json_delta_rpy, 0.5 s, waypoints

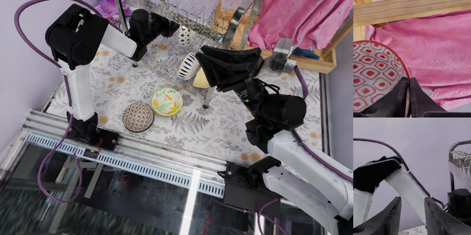R 169 -47 386, 30 76 58, 95 -28 -13, 24. L 508 93 183, 90 -44 0, -6 -14 99, 4. Camera -135 -64 705, 39 11 -91, 26 -96 0

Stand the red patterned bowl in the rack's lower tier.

{"right": {"position": {"x": 0.1, "y": 0.0, "z": 0.0}, "rotation": {"roll": 0.0, "pitch": 0.1, "yaw": 0.0}, "grip": 0.26}, "left": {"position": {"x": -0.8, "y": -22.6, "z": -2.0}, "rotation": {"roll": 1.3, "pitch": -1.1, "yaw": -8.3}, "grip": 0.00}}
